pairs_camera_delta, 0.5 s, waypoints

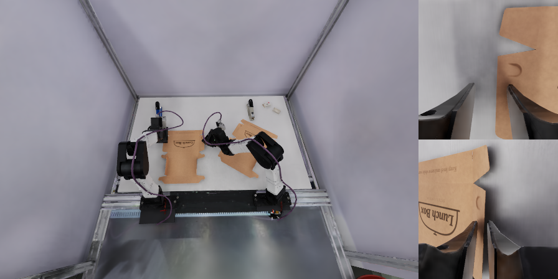R -31 3 1062, -52 -31 79, 74 29 60, 14. L -306 2 1062, -14 -5 99, 99 1 14, 36. Camera 951, 0 -49 -87

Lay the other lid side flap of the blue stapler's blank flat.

R: position x=+11 y=-17 z=-48 rotation rx=-1.6 ry=+11.7 rz=-7.3 grip=+19 | L: position x=-3 y=+5 z=-38 rotation rx=-2.4 ry=+4.6 rz=-2.5 grip=-1
